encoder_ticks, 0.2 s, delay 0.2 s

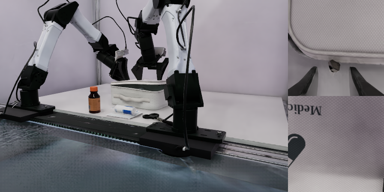R joints 43 112 90 -48 18 40, 338 -36 108, 46 1 -89, 0 -100 0, 85. L joints -7 119 83 -36 57 80, 423 136 87, 8 -86 -51, -98 1 -18, 27. Camera -570 -490 237, 87 46 -19, 47 -88 0
2533,3320,3070,1507,2253,2499,85,1974,3396,2989,1641,2698,2953,27

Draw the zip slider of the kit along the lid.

2531,3334,3058,1506,2244,2501,86,1971,3400,2994,1637,2699,2956,28
